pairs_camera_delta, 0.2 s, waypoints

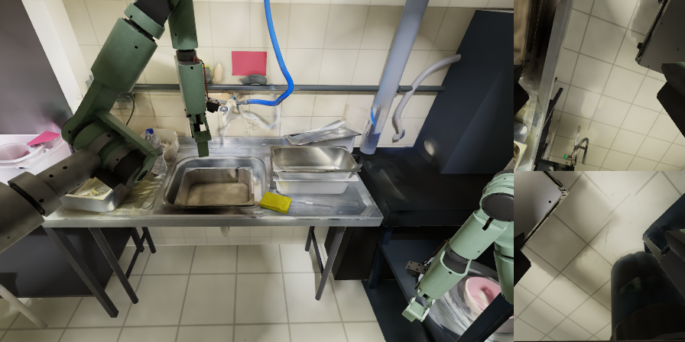R 380 320 593, -6 80 59, 70 -39 60, 75. L -135 -59 583, -1 80 60, 36 56 -75, 75. Base. Camera 801, 2 -80 -60

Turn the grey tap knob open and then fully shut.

R: position x=+0 y=+0 z=+0 rotation rx=-0.3 ry=-0.3 rz=+0.0 | L: position x=+0 y=+0 z=+0 rotation rx=+0.0 ry=+0.0 rz=-0.2 | base forward=+10 left=+2 turn_left=-0.1
